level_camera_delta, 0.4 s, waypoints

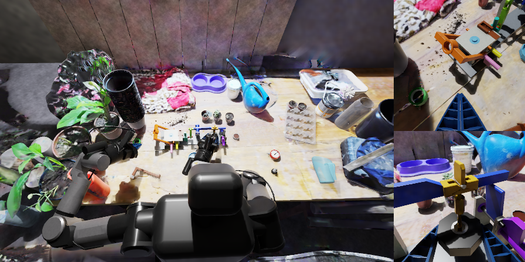R 102 1079 601, 33 26 91, 94 0 -35, 52. L -296 982 490, 46 65 61, 80 1 -60, 0. Camera 1154, 1 86 51, 100 -1 0

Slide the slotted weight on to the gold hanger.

R505499511500500500459 L500501500500500500500
